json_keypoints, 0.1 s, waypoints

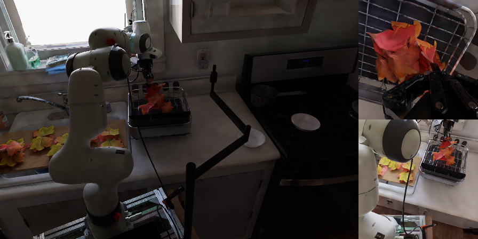R 584 -404 180, -6 -4 -100, 100 1 -6, 2. Camera -635 10 936, 71 -35 -61, -44 -90 1
{"arm": {"points": [590.6, -399.9, 299.6, 572.6, -404.3, 180.5, 594.8, -404.1, 179.2]}}

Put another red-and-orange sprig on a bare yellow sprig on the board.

{"arm": {"points": [584.4, -393.6, 306.2, 566.8, -399.0, 187.2, 586.8, -398.5, 185.9]}}
